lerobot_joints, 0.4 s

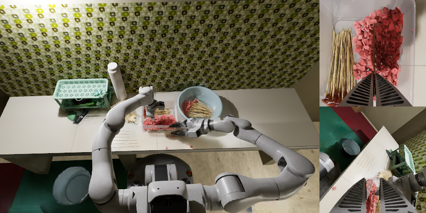R joints 85 -88 -175 -124 13 23 32, 409 -67 259, 21 79 -57, 67 31 67, 33. L joints -23 10 117 -57 -42 37 -58, 591 44 60, 0 -9 -100, -100 -1 0, 2. Camera -84 34 1293, 54 -3 -84, -4 -100 1
{"right_j1.pos": 85.0, "right_j2.pos": -88.4, "right_j3.pos": -175.4, "right_j4.pos": -123.5, "right_j5.pos": 13.2, "right_j6.pos": 23.5, "right_j7.pos": 32.0, "right_grip.pos": 28, "left_j1.pos": -22.6, "left_j2.pos": 9.9, "left_j3.pos": 117.5, "left_j4.pos": -57.4, "left_j5.pos": -42.5, "left_j6.pos": 37.4, "left_j7.pos": -58.3, "left_grip.pos": 1}

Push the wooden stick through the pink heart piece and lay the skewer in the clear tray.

{"right_j1.pos": 85.0, "right_j2.pos": -88.4, "right_j3.pos": -175.4, "right_j4.pos": -123.5, "right_j5.pos": 13.2, "right_j6.pos": 23.5, "right_j7.pos": 32.0, "right_grip.pos": 28, "left_j1.pos": -22.1, "left_j2.pos": 9.5, "left_j3.pos": 117.7, "left_j4.pos": -56.6, "left_j5.pos": -42.2, "left_j6.pos": 37.1, "left_j7.pos": -58.2, "left_grip.pos": 0}
